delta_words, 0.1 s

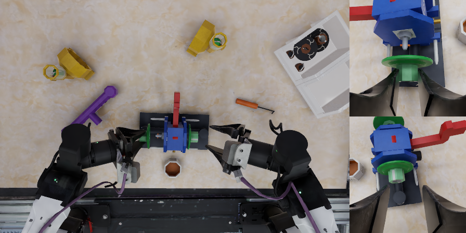R 112 640 -129, -91 37 20, 19 -6 98, 50. L -72 688 -137, 90 43 10, -2 26 -97, 28. Camera 783, 3 99 -11, 100 -3 0

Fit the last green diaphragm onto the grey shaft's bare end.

R left 5 down 29 near 8 tipaway 5 ccw 5 tipright 3 L right 1 up 3 cw 1 tipright 1 close 28
